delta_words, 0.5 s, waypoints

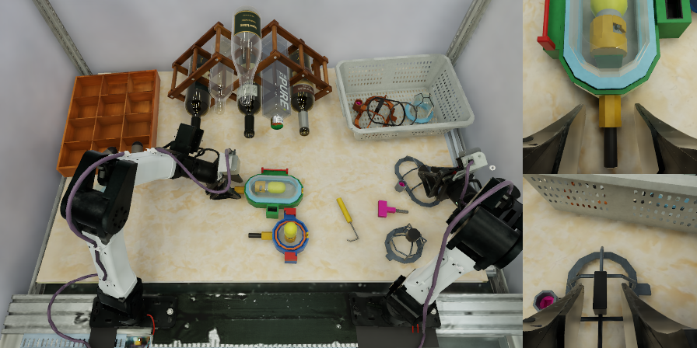R 403 888 492, -36 16 92, 93 6 35, 34. L -98 930 475, 87 49 -5, -6 2 -100, 46. Camera 957, -3 87 48, 100 4 0

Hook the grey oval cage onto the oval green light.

R down 2 tipaway 0 close 1 L left 2 down 14 near 1 tipnear 1 close 45
